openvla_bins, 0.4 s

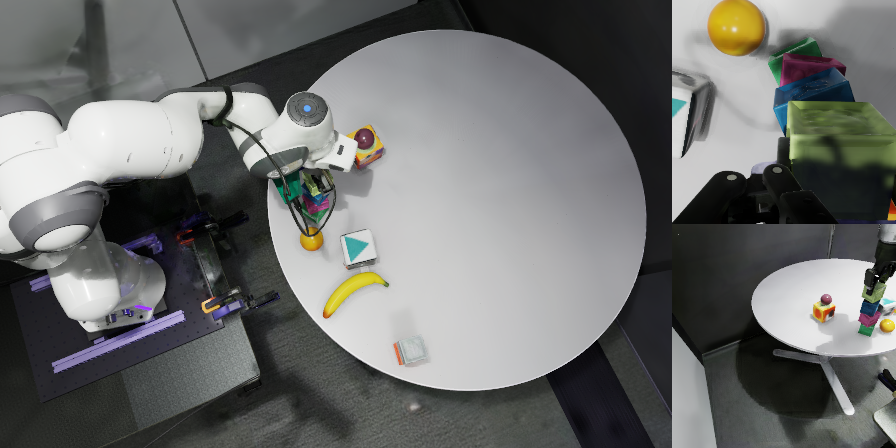R -44 -105 1298, 1 27 96, -46 -85 24, 54. Camera 1423, 0 -27 -96

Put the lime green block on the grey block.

151 164 113 128 128 133 41
